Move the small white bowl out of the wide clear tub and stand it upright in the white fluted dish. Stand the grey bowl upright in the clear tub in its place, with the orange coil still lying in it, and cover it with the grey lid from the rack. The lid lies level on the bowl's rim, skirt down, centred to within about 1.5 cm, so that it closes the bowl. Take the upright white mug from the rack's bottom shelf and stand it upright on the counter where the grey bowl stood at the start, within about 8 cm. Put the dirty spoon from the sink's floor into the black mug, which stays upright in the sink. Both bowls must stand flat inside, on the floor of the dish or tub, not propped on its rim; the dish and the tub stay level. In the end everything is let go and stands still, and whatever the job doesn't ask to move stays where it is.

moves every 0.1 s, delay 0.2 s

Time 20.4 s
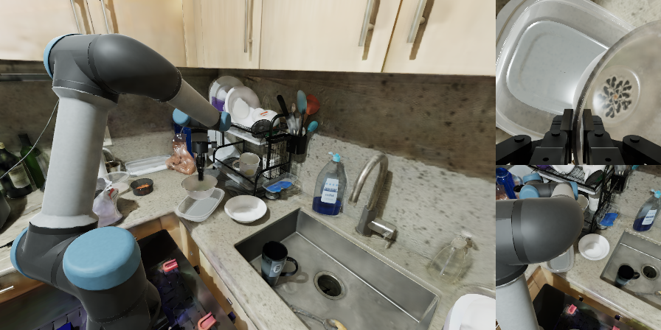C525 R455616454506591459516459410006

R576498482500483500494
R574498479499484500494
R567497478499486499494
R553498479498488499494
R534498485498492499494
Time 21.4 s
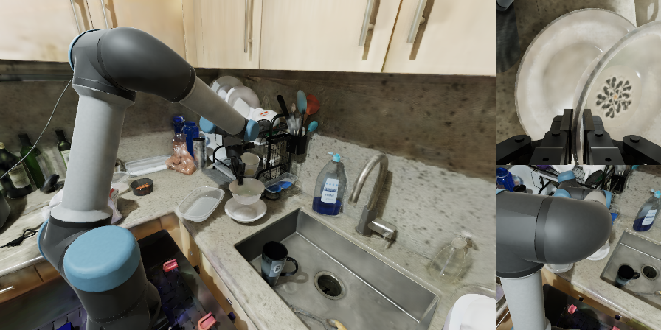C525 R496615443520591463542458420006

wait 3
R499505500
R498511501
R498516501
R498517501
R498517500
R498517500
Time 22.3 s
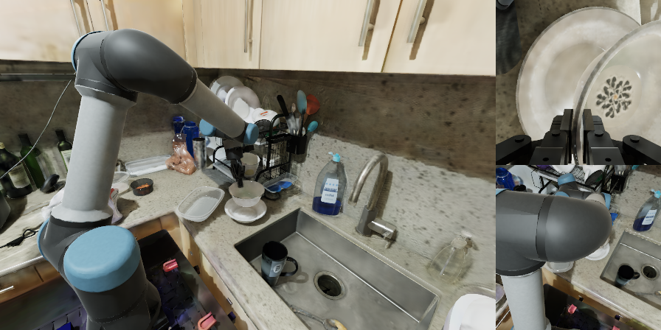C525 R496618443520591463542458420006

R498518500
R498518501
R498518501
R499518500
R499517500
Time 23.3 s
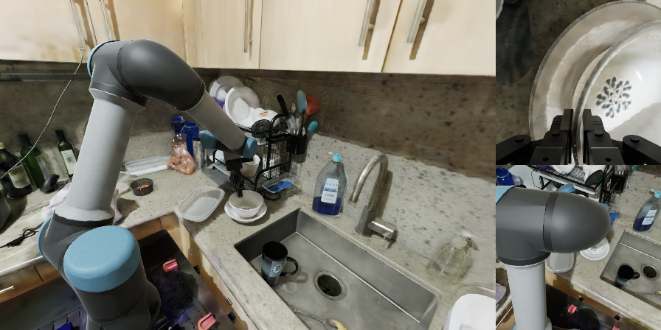C525 R496631443520591463542458420006

R499505500
R499505500
R499504500499500501514
R499503500499500501514
R499503500500500501514
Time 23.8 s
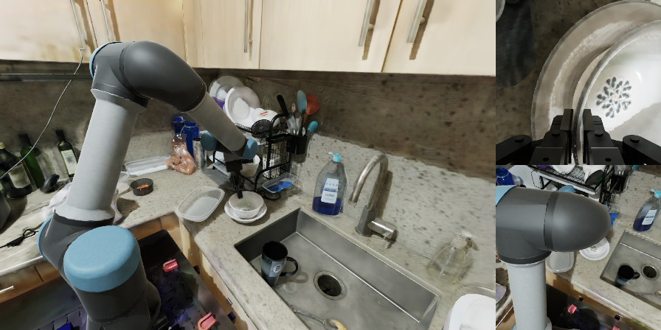C525 R496632443520591463542458420006

hold
hold
hold
hold
hold
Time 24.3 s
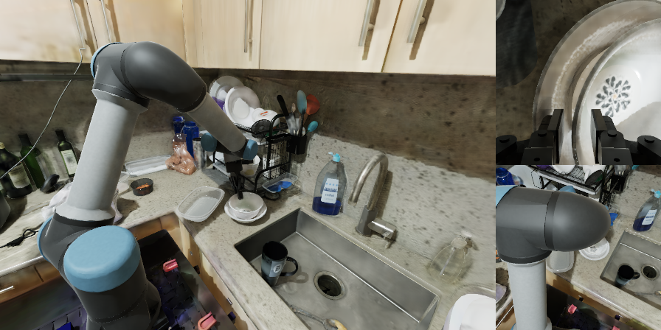C525 R496633443520591463543458420020

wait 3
R499495502
R498491504
R497487505
R497486506
R497485506
R497485506
R497485506
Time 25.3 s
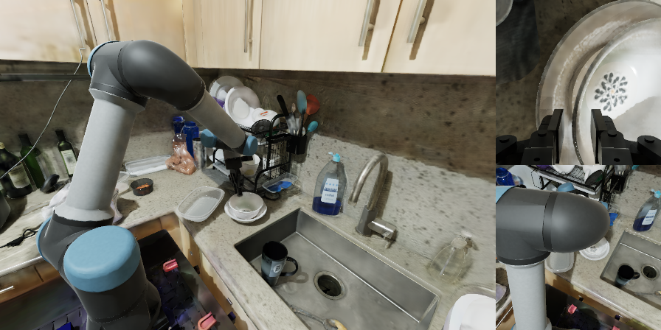C525 R495629445519591462543458420020

R497485506
R498490505
R498494502
R499497501
R499497501
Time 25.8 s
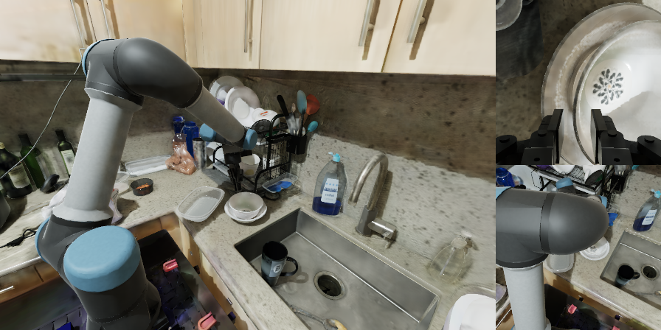C525 R494624447519591463543458420020

R499498501
R499498501
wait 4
R487500507502499501500
R450501526507494503500
R399501547514487508500
R349499557520480513500
R391498537514486510500
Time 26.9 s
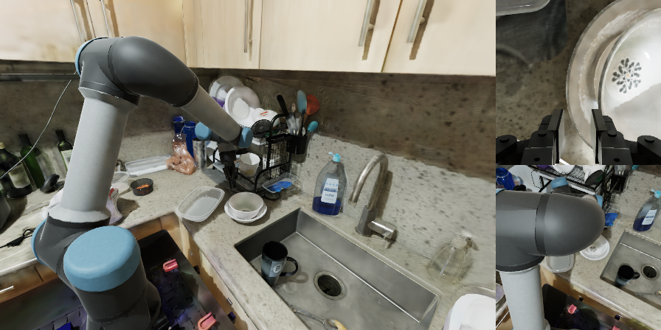C525 R478624455518594472550466420020

R375494527515483512500
R353490517516480515500
R371491513514482514500
R385489499510484513500
R398488490508485512500
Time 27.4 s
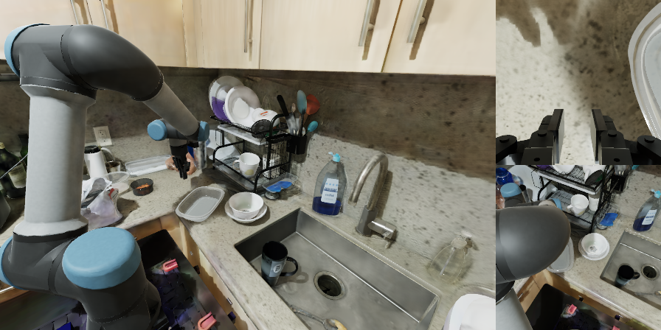C525 R412620469500600501576501435020

R395488487508485512500
R453494491504493506500
R489500497
hold
hold
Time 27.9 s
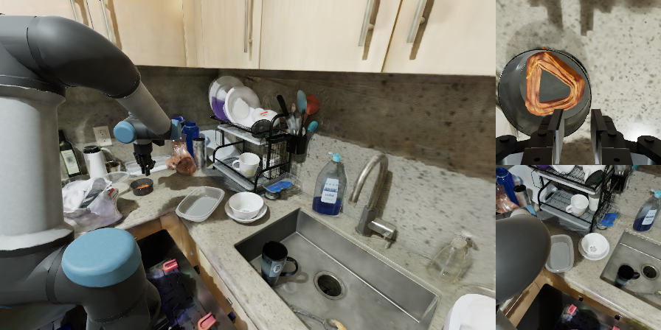C525 R383617466487599508584516448020

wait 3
R502506498
R502512497
R503516496
R502517496
R502516497
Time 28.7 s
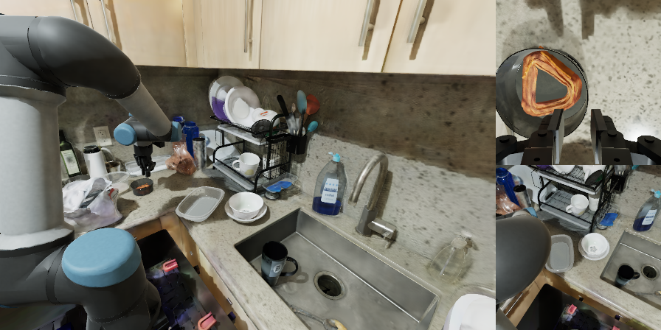C525 R383620465487599508584516448020

R501517498
R500517499
R500518499
R499517500
R499517500
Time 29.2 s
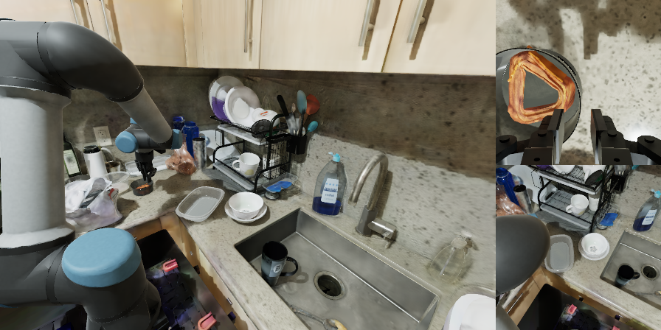C525 R383627464487599509584516448020

R498517501
R498517501
R498516501
R498515500
R498512500
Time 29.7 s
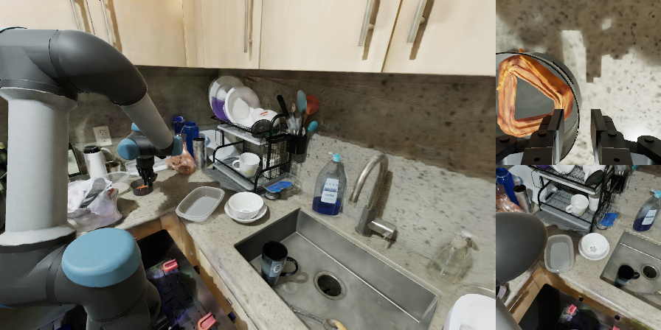C525 R383633465487599509584516448020

R498510499
R499507499
R499505499
R499503500
R499503500
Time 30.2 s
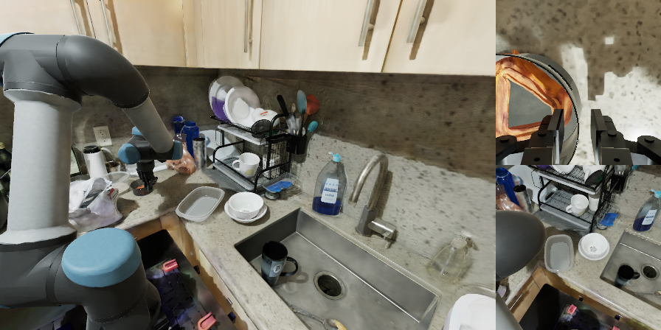C525 R382637465487599509584516448020

R500503500500500500480
R500502500500500500480
R500501500500500500481
R500501500499500500495
hold
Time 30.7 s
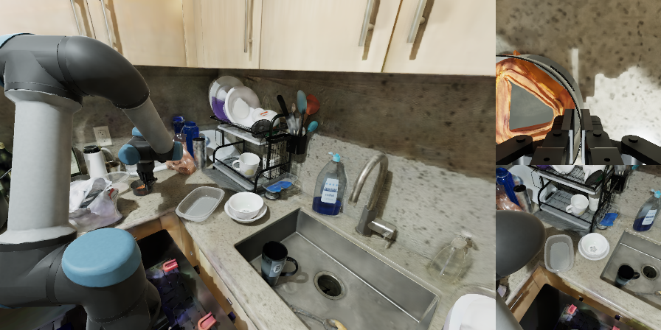C525 R382637465487599509584516448005

hold
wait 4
R500496499
R500491499
R500487500
R500485501
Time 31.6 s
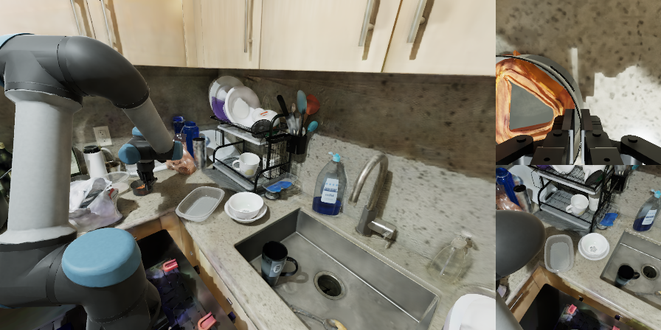C525 R382637465487599508584515447005

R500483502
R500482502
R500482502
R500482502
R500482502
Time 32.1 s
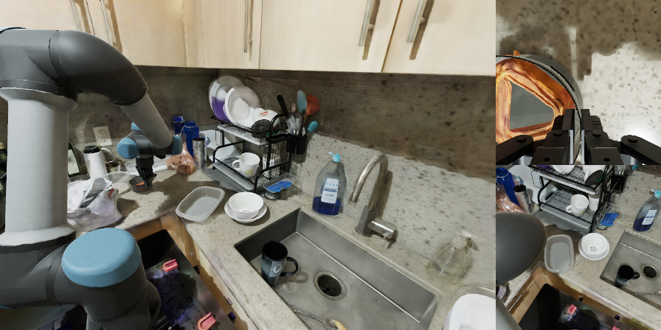C525 R382631464487599507584515447005

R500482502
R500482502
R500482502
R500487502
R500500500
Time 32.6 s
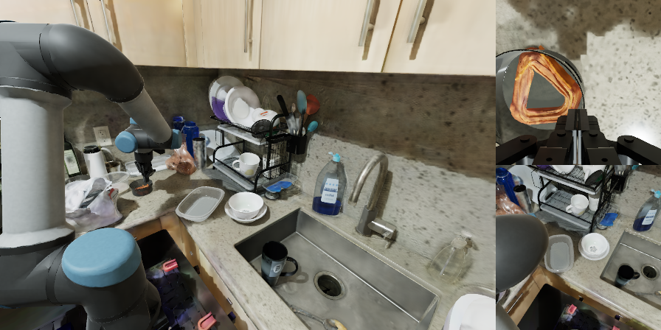C525 R382625464487599507584515447001

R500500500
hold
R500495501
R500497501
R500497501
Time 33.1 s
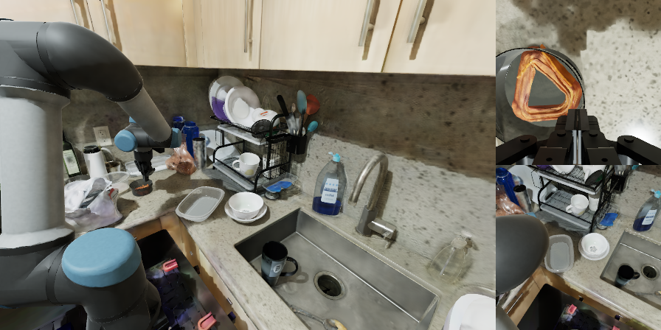C525 R382625464487599507584515447001

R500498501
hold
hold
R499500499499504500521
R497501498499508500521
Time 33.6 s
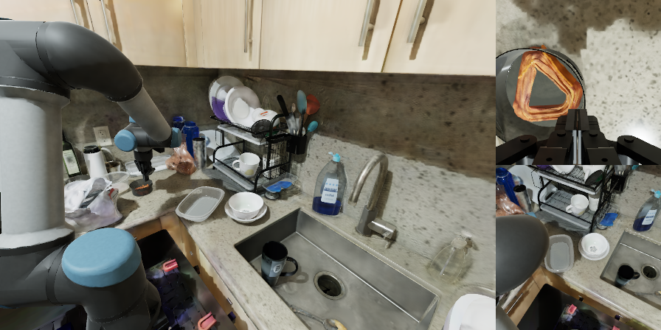C525 R382624464487599508584515447001

R496502497500512500521
R496503496501512500509
R496504495500513500500
R496504494500513500500
R495505494500513499500
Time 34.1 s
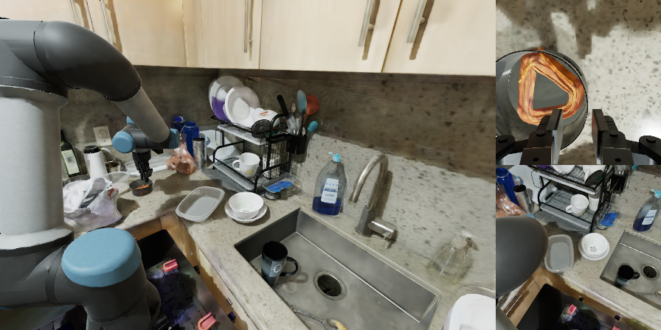C525 R381625463488599509575516436022

R496505494500513499500
R496505495499513500500
R496505494499513500500
R495506494500512500500
R495506493500513499500
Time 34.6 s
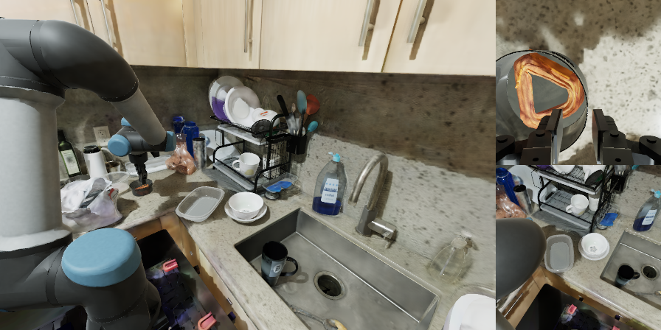C525 R379626461490599512559516421022

R496506494500513500500
R496507494499513500500
R497510495500510500500
R497513496499509499500
R498516498499505499500
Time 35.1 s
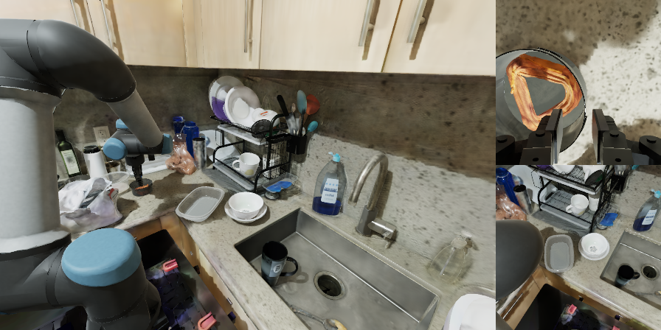C525 R377627460492599514544516411022

R498518499
R499517500
R499516499
R500513499
R500512499
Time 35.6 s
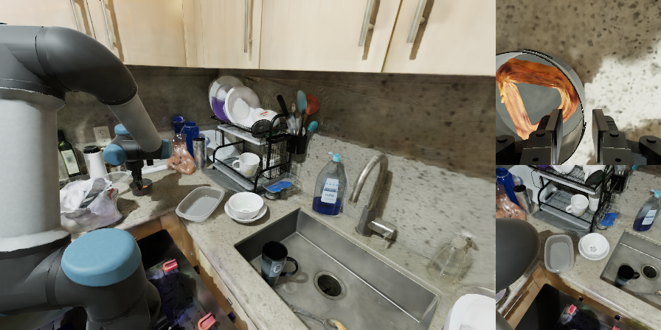C525 R376634460494599514538516409022

R500509499
R500507498
R500505498
R500505498
R500504498500500500478
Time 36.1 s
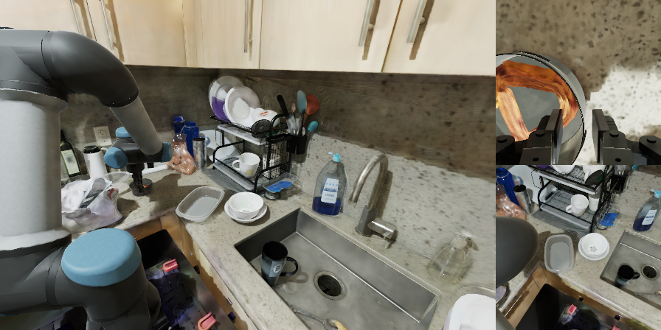C525 R376636460494599514538516409022

R500504498500500500478
R500503498500500500479
R500503498499500500494
R500503498499500500495
R500503498499500500495
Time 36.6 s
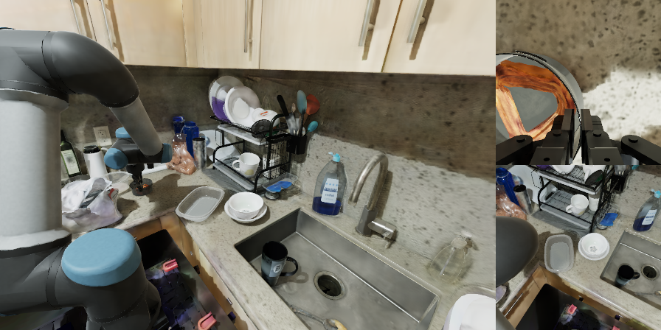C525 R376636460493599515538516409005

R501503499500500500495
R501503498
R500503498
R500503498
R500503498
